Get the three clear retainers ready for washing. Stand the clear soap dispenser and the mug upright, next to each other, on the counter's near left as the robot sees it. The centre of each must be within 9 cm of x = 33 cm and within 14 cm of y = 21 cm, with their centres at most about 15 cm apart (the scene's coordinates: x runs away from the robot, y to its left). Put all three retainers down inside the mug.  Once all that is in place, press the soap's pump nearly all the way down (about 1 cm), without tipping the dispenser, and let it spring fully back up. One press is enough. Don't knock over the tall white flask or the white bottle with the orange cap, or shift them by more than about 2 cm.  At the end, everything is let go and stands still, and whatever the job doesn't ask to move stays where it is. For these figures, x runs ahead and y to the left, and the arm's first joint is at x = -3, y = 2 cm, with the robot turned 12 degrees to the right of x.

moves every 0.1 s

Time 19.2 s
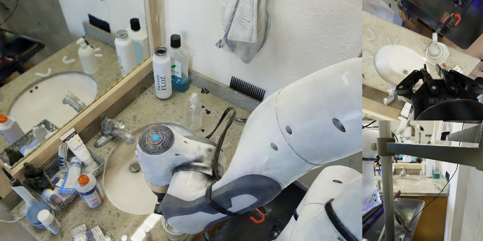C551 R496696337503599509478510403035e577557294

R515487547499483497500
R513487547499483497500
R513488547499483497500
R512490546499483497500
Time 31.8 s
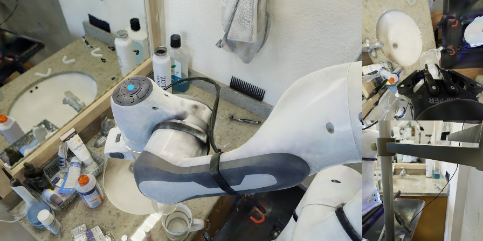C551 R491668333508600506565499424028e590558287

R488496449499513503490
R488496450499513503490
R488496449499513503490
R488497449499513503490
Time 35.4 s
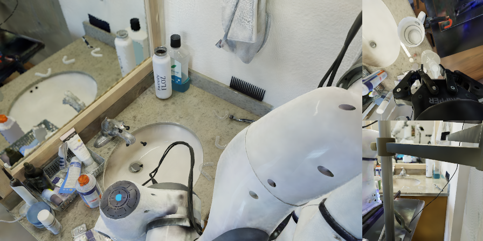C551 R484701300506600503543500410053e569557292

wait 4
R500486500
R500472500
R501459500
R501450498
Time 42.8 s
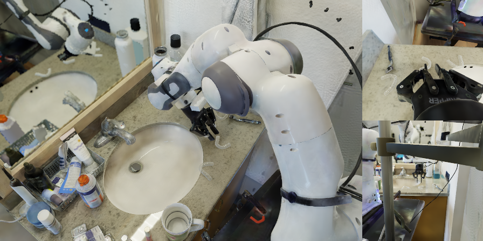C551 R537723412560570462447500415032e541597359

hold
hold
hold
hold
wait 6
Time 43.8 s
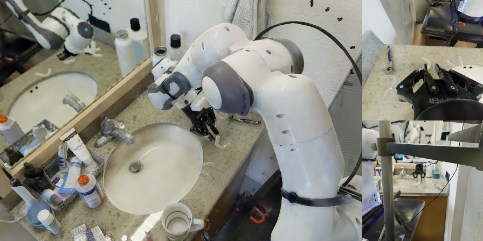C551 R537723412560570462447500415032e541596358

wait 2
R505506496500498500500
R512510492500496500500
R517515489500493501500
R520516489501492501500
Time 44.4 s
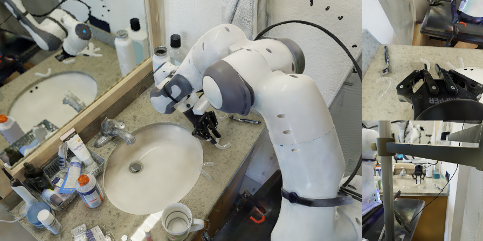C551 R540726409561570462448499415032e541596358

R516511494501492500500
R512509497501494500500
R509509501501495500500
R506511503502495500500
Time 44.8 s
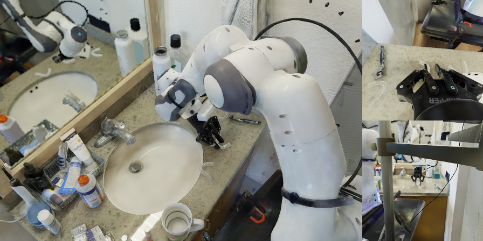C551 R543729406561570464451499413032e542595358

R505512505502496500500
R504511506501496499500
R504511507501497499500
R503513508502497499500
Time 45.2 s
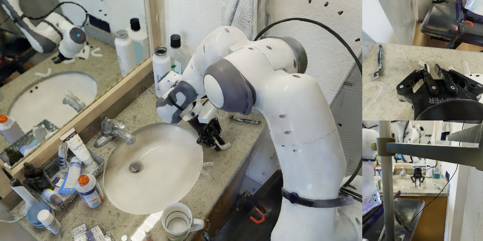C551 R543731405561571464451498413032e542595358

R503515509502497499500
R503514509501497499500
R502512509501497499500
R502508509501497499500
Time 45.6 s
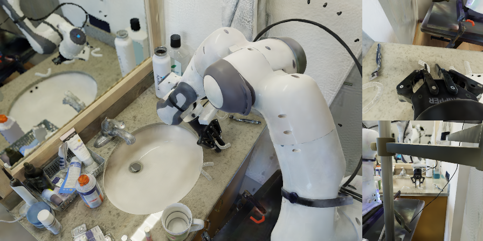C551 R543732405561571464451498413032e542595358

R501505510502497499500
R501505510502497499468
R501505510502497499468
R501505510502497499471
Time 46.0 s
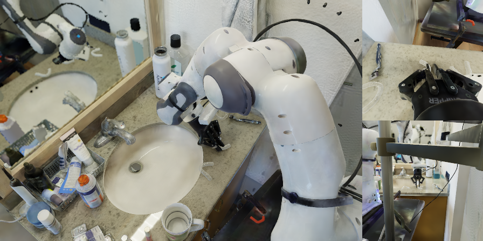C551 R544732405561571465452498412015e542595358

R502505510502497499480
R501504508501498499490
R500504505501499499493
R499504504500500499493
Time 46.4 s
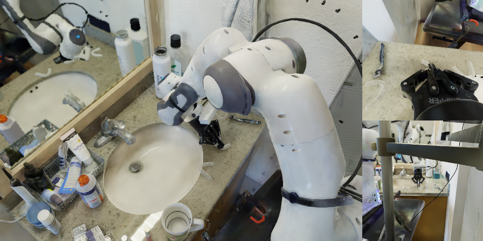C551 R544732407563571467454500411007e542595358

R499504503500500499493
R499504502
R499504501
R499504500
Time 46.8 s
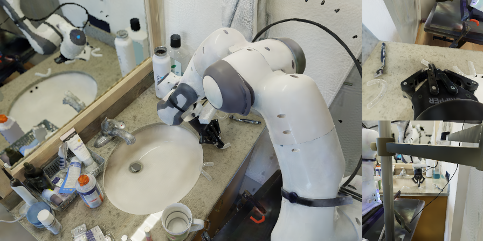C551 R544732407563571467454500411007e541596358

R499504500
R499504500
R499504499
R499504499
R499504499
R499504499
R499504499
R499504499
R499504499
R499492499
R499481499
R496468495
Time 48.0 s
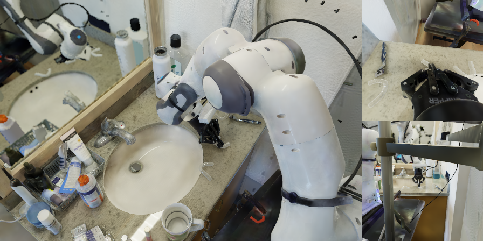C551 R544732408563571468454500411007e542595358

R494456490
R492453481498496502493
R490455473496492504493
R492462467493485506493
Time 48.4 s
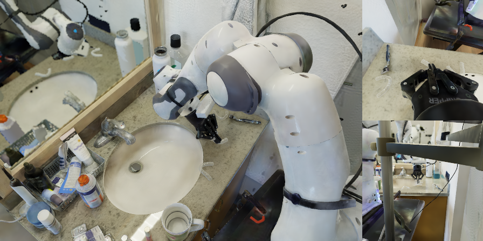C551 R540723407562572469457498410007e543590355

R495467464491480507493
R496472463491477509493
R496475462491475510493
R496476461491475511493
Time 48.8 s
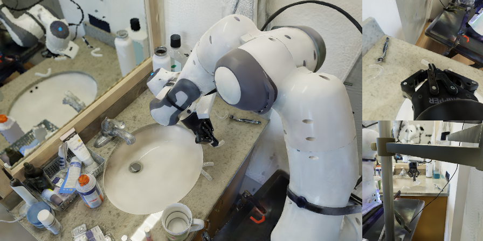C551 R537718399563574476478487403007e545582348

R496475461490474511493
R496475461490474512493
R496475462491474512493
R497476462491474512493
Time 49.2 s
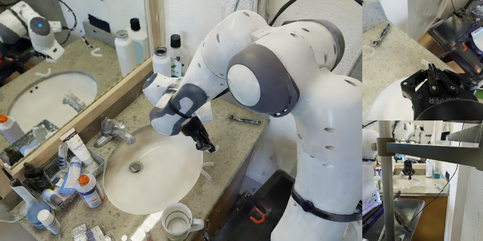C551 R533715390559579483504477403007e549574341

R498476463491474511493
R498476463491474511493
R498477464491474511493
R498477464491474512493
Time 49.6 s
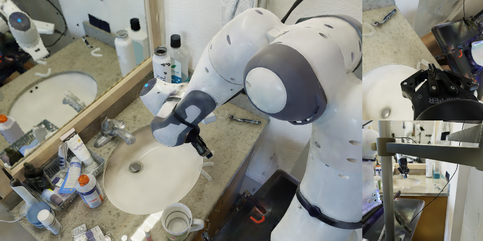C551 R529711382554583490531469410007e553568332

R498478463491475512493
R498478462490475512493
R497478461490476512493
R496478461490476513493
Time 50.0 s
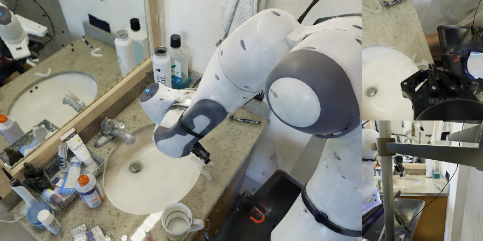C551 R526707374548588495555466424007e557563323

R496478462490476513493
R496479462490476513493
R496479462490476512493
R495480462491476512493
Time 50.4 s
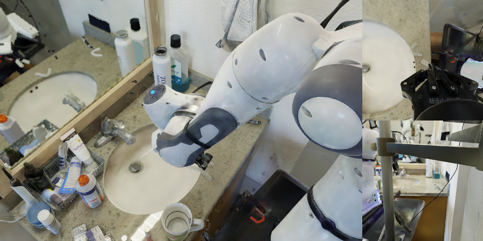C551 R523703366539592496575466444007e562559313

R494480461491476513493
R494480461491476513493
R494480462491475513493
R494481463491475513493
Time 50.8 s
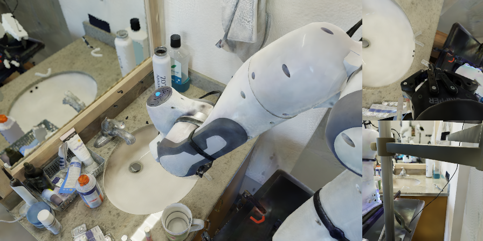C551 R519699357531595495589470467007e568557304

R494483463491475513493
R493485464491476514493
R492486464491476514493
R489488461492481512493
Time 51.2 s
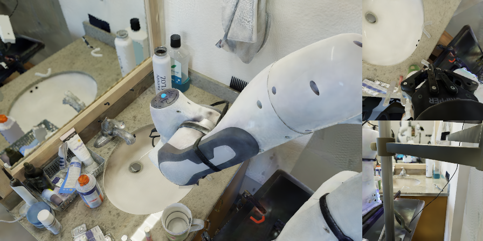C551 R515696348522597493597477492007e573557297

R487489458494486509493
R491491467496492507493
R491493468498495505493
R491494470498498504493
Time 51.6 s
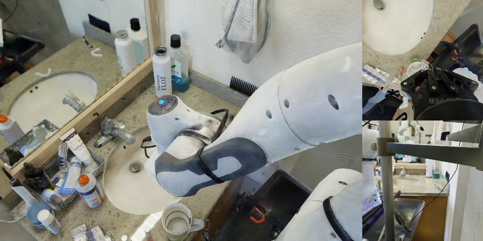C551 R511695340519598492598481501007e577557294

R491495470498499503493
R492496472499500503493
R494496475
R495496478
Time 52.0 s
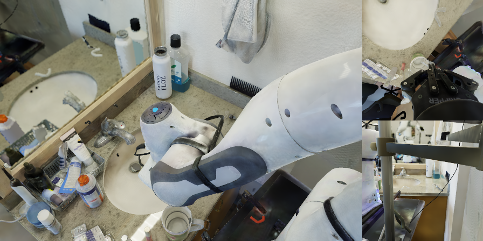C551 R508695335518598492598482504007e577557293

R496496480499502502493
R496496482499502502493
R496496482499502502493
R496496482499502502493
